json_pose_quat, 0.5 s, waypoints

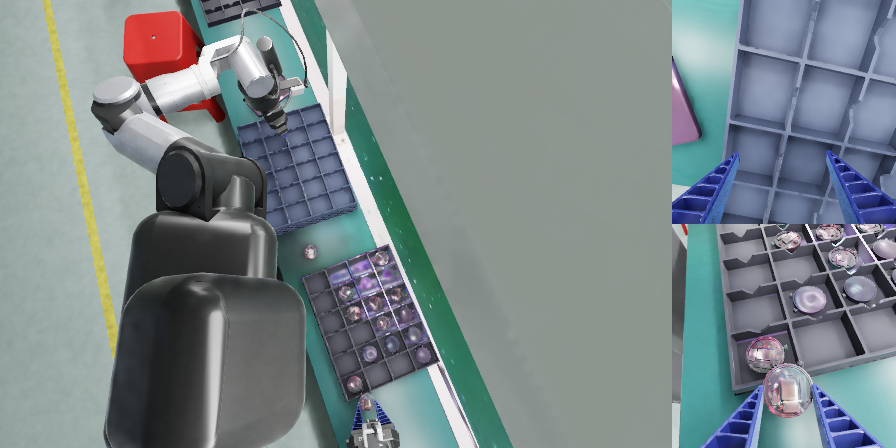R 261 -221 48, -11 72 -68, 99 16 1, 41. L 14 557 103, 12 9 -99, 52 -85 -1, 76. Camera 182 20 1007, 0 25 -97, 100 -1 0
{"right": {"position": [0.261, -0.221, 0.048], "rotation": [0.301, -0.595, -0.698, -0.262], "gripper": 0.041}, "left": {"position": [0.014, 0.557, 0.103], "rotation": [0.026, -0.961, -0.268, -0.067], "gripper": 0.076}}

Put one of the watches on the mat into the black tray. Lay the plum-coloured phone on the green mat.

{"right": {"position": [0.251, -0.199, 0.050], "rotation": [0.307, -0.578, -0.712, -0.255], "gripper": 0.030}, "left": {"position": [0.041, 0.467, 0.104], "rotation": [0.004, -0.974, -0.228, 0.006], "gripper": 0.071}}
